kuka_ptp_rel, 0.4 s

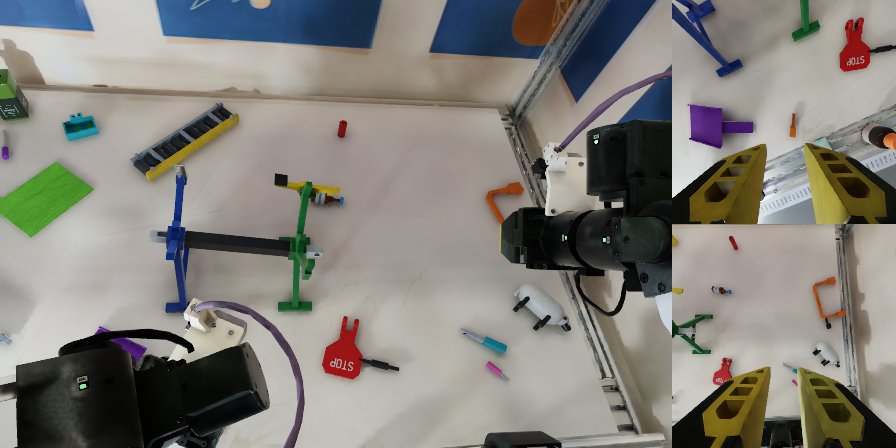R joints -1 63 76 -71 2 1, 258 -319 248, 51 -5 -86, -5 -100 3, 25. L joints -73 73 59 -63 -16 -46, 115 80 136, 31 -13 -94, -42 -91 -1, 35. Camera -1 -2 699, 53 -14 -84, -8 -99 12

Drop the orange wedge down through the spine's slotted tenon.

R: PTP_REL {A1 0.15, A2 -0.12, A3 -0.12, A4 -0.02, A5 -0.11, A6 -0.15}
R: GRIP(26.0)
L: PTP_REL {A1 -3.15, A2 0.66, A3 -7.63, A4 6.13, A5 1.11, A6 -0.60}
L: GRIP(36.0)
